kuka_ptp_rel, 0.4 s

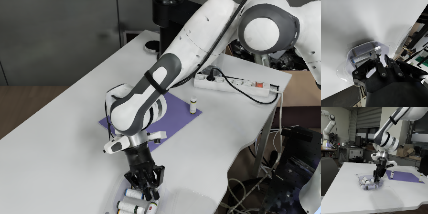R joints -2 42 17 -108 16 120 -97, 456 213 47, -53 31 -79, -85 -22 48, 25. Camera 112 762 962, 38 -66 -65, -87 -50 0

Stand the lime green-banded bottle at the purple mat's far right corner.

PTP_REL {A1 0.26, A2 0.71, A3 0.05, A4 -0.51, A5 0.12, A6 1.23, A7 -0.14}
GRIP(25.1)
